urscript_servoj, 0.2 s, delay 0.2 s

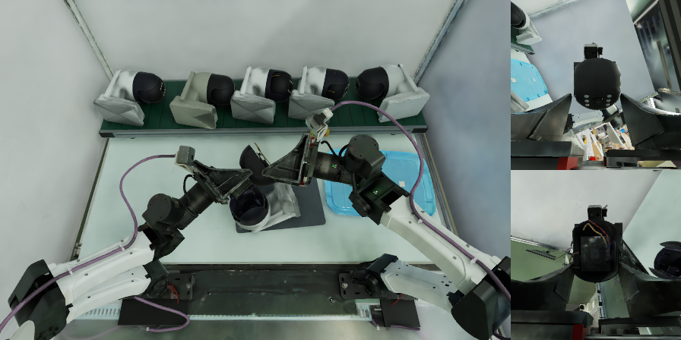R joints 36 59 48 11 -40 66, 177 -9 343, 24 97 0, 40 -10 -91, 73. L joints -48 49 20 50 5 -77, 177 40 335, 57 -74 37, -41 13 90, 86. Camera -175 8 951, 51 2 -86, 1 -100 -2
servoj([0.6208, 1.0308, 0.8343, 0.1963, -0.6988, 1.1581]) # right
rq_move(39) # right
servoj([-0.8370, 0.8536, 0.3490, 0.8700, 0.0792, -1.3521]) # left
rq_move(2) # left

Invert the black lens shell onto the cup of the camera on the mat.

servoj([0.6220, 1.0308, 0.8343, 0.1964, -0.6988, 1.1581]) # right
rq_move(158) # right
servoj([-0.8403, 0.8500, 0.3484, 0.8648, 0.0683, -1.3415]) # left
rq_move(1) # left
